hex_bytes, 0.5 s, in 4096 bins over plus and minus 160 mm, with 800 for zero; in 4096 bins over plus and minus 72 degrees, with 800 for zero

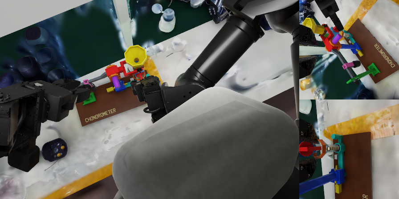R -33 722 221, -20 87 46, -94 -4 -34, 31. L -181 510 143, 17 87 47, -94 0 35, 21. Camera 873, 0 98 20, 100 0 0

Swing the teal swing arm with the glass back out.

7A47C35517B9801727A79800800800800800800C67
